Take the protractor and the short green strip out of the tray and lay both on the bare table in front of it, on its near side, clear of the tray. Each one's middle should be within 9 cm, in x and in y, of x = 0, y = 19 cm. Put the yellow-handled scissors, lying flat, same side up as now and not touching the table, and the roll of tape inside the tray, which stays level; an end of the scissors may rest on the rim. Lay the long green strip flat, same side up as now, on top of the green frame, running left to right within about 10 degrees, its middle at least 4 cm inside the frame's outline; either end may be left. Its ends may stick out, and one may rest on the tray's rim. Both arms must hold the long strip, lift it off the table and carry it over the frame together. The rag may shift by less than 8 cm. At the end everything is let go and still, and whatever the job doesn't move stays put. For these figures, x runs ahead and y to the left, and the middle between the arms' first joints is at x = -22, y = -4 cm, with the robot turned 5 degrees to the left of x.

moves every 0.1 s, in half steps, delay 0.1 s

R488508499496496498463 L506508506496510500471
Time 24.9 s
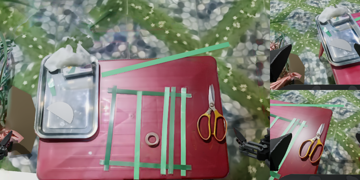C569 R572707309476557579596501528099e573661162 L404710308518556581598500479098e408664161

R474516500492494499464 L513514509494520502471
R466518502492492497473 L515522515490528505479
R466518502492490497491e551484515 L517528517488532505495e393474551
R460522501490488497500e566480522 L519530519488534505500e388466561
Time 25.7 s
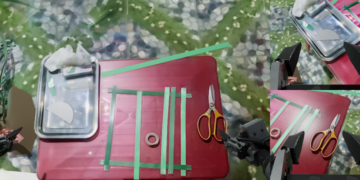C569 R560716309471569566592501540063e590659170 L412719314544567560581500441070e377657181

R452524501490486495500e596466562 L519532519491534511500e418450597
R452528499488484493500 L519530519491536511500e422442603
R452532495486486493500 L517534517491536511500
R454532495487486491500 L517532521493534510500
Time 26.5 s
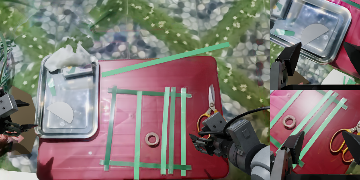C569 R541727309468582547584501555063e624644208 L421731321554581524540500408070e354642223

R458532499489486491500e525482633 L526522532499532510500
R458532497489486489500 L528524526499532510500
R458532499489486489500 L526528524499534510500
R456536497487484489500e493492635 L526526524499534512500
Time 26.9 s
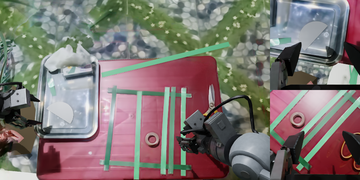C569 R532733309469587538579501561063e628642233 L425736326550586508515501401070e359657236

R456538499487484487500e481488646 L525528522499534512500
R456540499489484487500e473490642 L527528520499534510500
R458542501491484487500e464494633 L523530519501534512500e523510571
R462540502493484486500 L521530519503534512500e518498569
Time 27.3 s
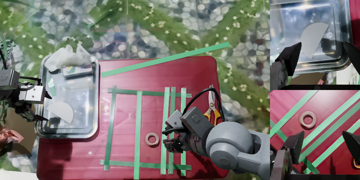C569 R521740308472592528572501570063e624642258 L431743330542591495487500401070e366666250

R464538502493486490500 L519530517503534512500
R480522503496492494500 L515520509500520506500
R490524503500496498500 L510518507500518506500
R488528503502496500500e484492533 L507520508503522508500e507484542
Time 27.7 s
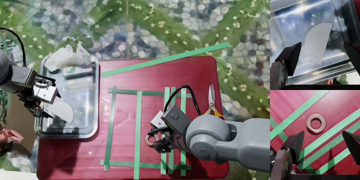C569 R516745309474594523567500574063e618642272 L433747333535593490470501405070e369666259

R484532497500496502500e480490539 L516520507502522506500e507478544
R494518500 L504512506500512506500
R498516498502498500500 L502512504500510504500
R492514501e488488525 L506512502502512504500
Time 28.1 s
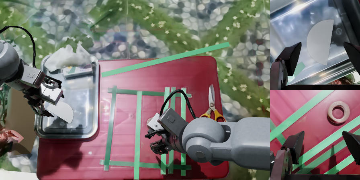C569 R514749308473593524566500575063e616641277 L435750334529595487459500409070e370664265

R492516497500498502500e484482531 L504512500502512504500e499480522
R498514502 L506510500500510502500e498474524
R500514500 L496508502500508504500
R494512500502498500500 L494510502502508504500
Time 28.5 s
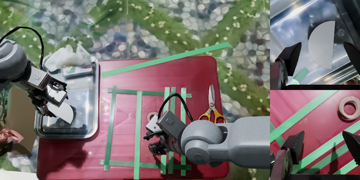C569 R513752308472593524565500576063e613640281 L436753334526595486452500412070e371662269

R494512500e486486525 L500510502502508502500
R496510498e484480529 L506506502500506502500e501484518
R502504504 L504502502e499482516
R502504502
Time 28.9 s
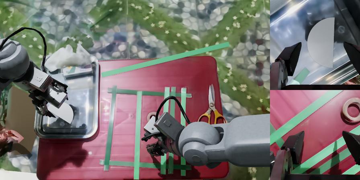C569 R511754308471593525564500577063e611638285 L436754334524596486448500415070e371660271

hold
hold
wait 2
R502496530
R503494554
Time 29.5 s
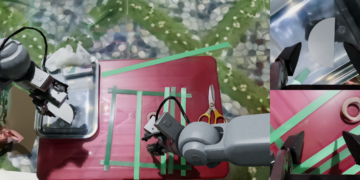C569 R511754309472593524564500577063e611638285 L436754334524596485448500415070e371659272

R504492558
R503500544
R500506536e486478525
R502506536e482474527
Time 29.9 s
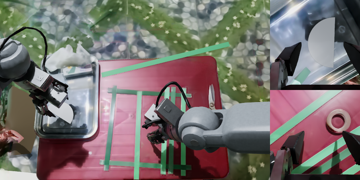C569 R512754318471593524564500577063e610636287 L436754334524596485448500415070e371659272

R504504530
R505504522
R501504516
R501502514e489482517
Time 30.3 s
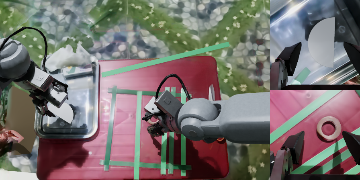C569 R512755323472593525564499577063e607633291 L436754334524596485448500415070e371659272

R499502512e487478519
R501502514
R503504512
R501502510
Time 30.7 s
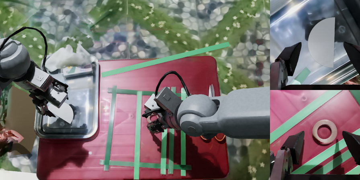C569 R512755326472593525564499577063e605631294 L436754334524596485448500415070e371659272

R500500506e493486508
Re495486508
hold
hold
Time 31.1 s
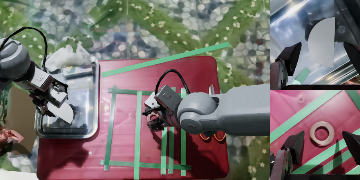C569 R512755327472593525564499577063e604629295 L436754334524596485448500415070e371659272

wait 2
R500504500 L498506500
R500508500 L498510502
R500510498 L498512500500502500500
R500508496 L502510500
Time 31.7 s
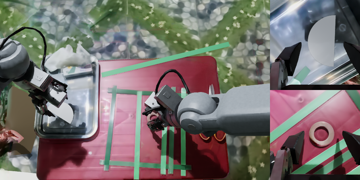C569 R512756327472593525564499576063e603630295 L435755335524596486448500414070e371659272

R500508496e491492511 L504510500e501486514
R500510498e489490511 L506512502500504498500e501484516
R502510500 L500512502
R502506500 L500508502
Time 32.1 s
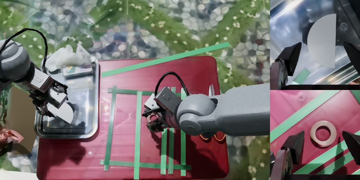C569 R512758326472593525564499577063e602629297 L435757335524596485447500415070e371657273

R500508498 L506508500
R500510498 L508512499
R500512498 L508514497
R500508498 L510512497e505492514
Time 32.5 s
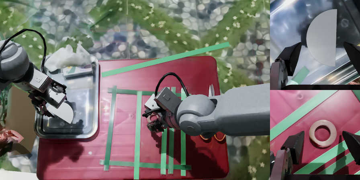C569 R512759327472593525564499576063e602630297 L434759335524596486447500415070e371657274

R500504496 L510508499e503488514
L506504502
L508506501
Re494490506 L510506499
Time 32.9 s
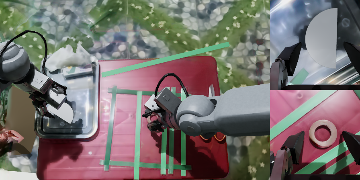C569 R512760327472593525564499576063e601630297 L434760335523596485447500415070e371656275

Re494490506 L510506499
L510508497
L510508497
L512508497
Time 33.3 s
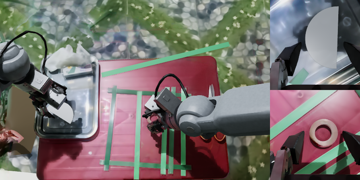C569 R512760326472593525564499577063e601629298 L434761335524596485447500415070e371656275

L510508499e505496512
L500500500500500500500
hold
hold
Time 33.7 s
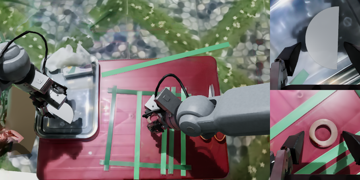C569 R512760326472593525564499577063e600629298 L434762336524596485447500415071e371655276

hold
R500502500
hold
R500504500500500500460 L502500500500500500474
R500504500500500500460 L502500500500500500474
R502504500500500500460 L502500500500500500481
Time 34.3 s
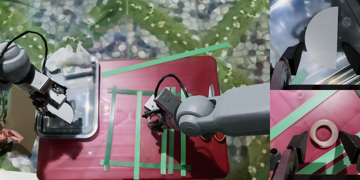C569 R512760326472593525564499577048e600629298 L434761335524596485447500415058e371655276

R502504500500500500460 L502504500500500500494
R502490500500500500460 L502494500500500500495
R504478500500500500460 L502484500500500500495
R502458500 L502462500500500500505
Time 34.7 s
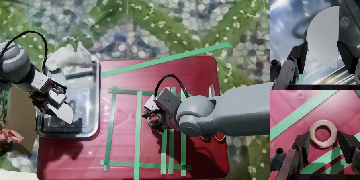C569 R512759326471593525564499577043e601629298 L434761335523596485447500415051e371655276

R500444500 L500444502
R496460502 L502458506
R496486502 L504482504
L502496498
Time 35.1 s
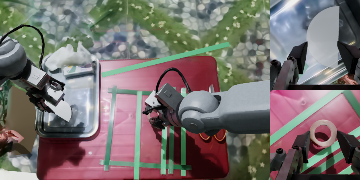C569 R512751326471592525564499577043e603624296 L434754336523596486447500415051e369652275

L502496500
hold
hold
hold
hold
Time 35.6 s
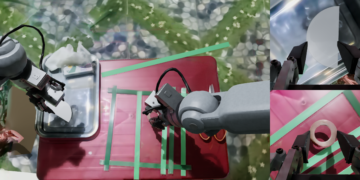C569 R512751326471592525564499577043e603624297 L434753335523596485447500415051e369652275

hold
R477486512 L510486475500506498500
R453474521 L519472451500514498500
R455476523 L515476459500512500500
R458488525 L519490455500510500500
R448496527e448500537 L520498439500512500500
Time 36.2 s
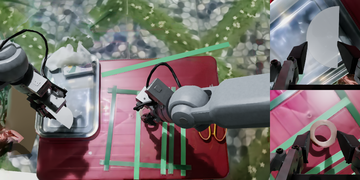C569 R505748329471593524564500577043e598624300 L437749329523596484442500418051e367650272

R432494532e437500544 L525500424500514500500
R460496527 L519500453500510500500
R460498529 L516500463500508500500
R446500532 L512502463500506500500e494488496
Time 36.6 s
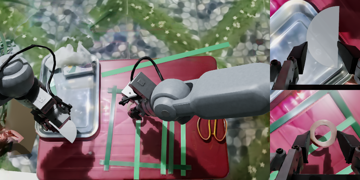C569 R495748334472593524564499577043e588625307 L440749318521596483436500423051e364649269

R430498535 L517502453498508500500e492488495
R434500534e434500532 L515502455500510500500
R434500534e430498531 L515504455500510500500
R436498538 L513506453500508500500
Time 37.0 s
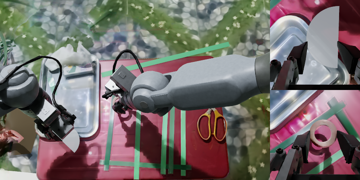C569 R482748338471593524564500577043e578626312 L443749310521596482432500426051e364648268

R436498538 L515510455500510500500
R432498534 L515512455498510500500
R432498532 L515514457498510498500
R434510534 L514520465500510498500
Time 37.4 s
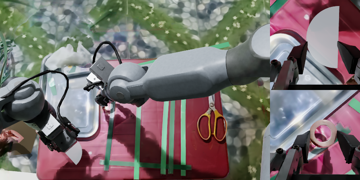C569 R468748345472593525564499577043e564628316 L446751301519596480427500431051e363649266

R438518532 L510526471500508500500
R448520527 L509524477500508500500
R463512522 L511518485500506498500
R481520513 L509518489498506498500
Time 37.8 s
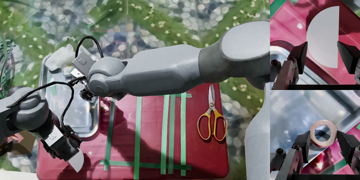C569 R458751349471593525564499577043e555632318 L447755297518596480425501434051e363650266

R490526507 L507520492
R492528505 L508520493
R494522504 L506516494500504500500
R494516504 L506512494
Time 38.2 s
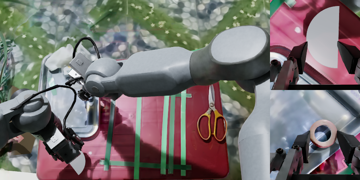C569 R456755350472593525564499577043e552635317 L448758296518596479423500436051e364652266

R494514504 L506510494
R494512504 L506510496
R496512502 L506512496500504500500
R496512502 L506512496
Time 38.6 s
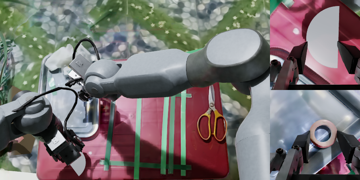C569 R456758351472593525564499577043e550637317 L448760296518596479423500437051e365652267

R494510502 L508510495
R494506502500500500516 L506506498500502500516
R498504500500500500516 L506504498500502498516
R500504500500500500514 L506502498500502498512
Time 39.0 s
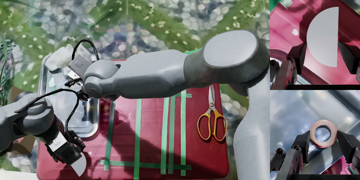C569 R455759351472593525564499577049e549638317 L448761296518596479422501438058e365653267

R500500502500500500505 L504502496
L502502498
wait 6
R506470498500508500500 L500494500
R514442495502516502500 L498486502500502502500
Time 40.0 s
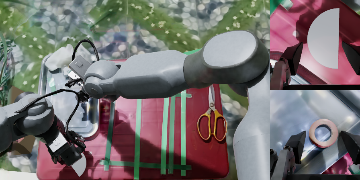C569 R455759351472593525565499576058e550637317 L449761295518596479421501438065e365653267

R508450495502510502500 L498488502
R525466486500512502500 L500486504
R549468483500518502500 L500482504500502500500
R559466482502520502500e573500487 L498478506
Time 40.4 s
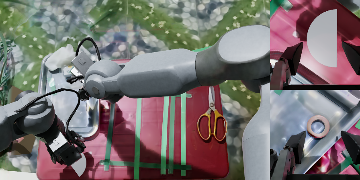C569 R460751350475592529573499568058e556634317 L449759295517596478420500439065e365652267

R559478476502516502500e571510483 L497476508502502500500
R560494470500514504500 L494476506
R568500472500514502500 L495474508502502500500
R570500473500514502500 L491476517502504500500
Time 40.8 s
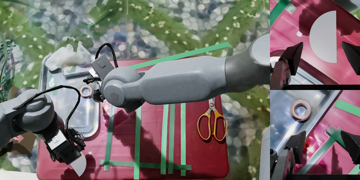C569 R474747348477591534581499558058e570635314 L449755296517596478419500441065e365651268

R570502473500514502500 L486478525502504502500
R570502473500516500500e566518468 L484480529502502502500
R570502473500516500486e566520464 L484480531502504502500
R566500474500516502486 L484478531
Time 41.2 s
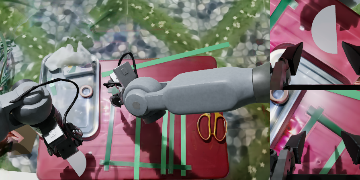C569 R489747344481591537587498549056e583636308 L447751300515596478417501444065e364649269

R569500476502514502490 L486478533502504502500e499476516
R568500474502514502500 L486486535502504502500e501478518
R572502471500516500500 L486494537502504502500
R570502473500516500500e559514450 L484496535502504500500
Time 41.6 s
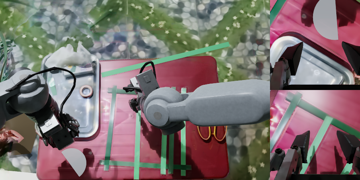C569 R503747340484590540592499539045e594637301 L445748306514597479415500447065e365646272

R569502476502514502500e561516446 L484496537502504500500
R569502476502516502500 L483498541502504502500
R569500476500516500500 L485498543
R571500475500514500500 L480498555502504502471e512484525
